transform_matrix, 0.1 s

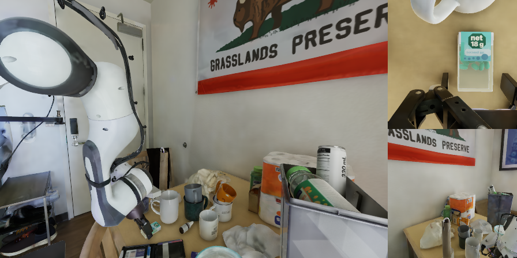R 463 119 14, 34 4 -94, 9 -100 -1, 67. Camera 247 -464 517, 62 78 -12, 78 -62 1
matrix: 0.936 0.092 0.339 0.463 0.084 -0.996 0.036 0.119 0.341 -0.005 -0.940 0.014; gripper: 0.067

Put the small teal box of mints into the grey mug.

matrix: 0.937 0.088 0.339 0.463 0.081 -0.996 0.036 0.119 0.340 -0.006 -0.940 0.014
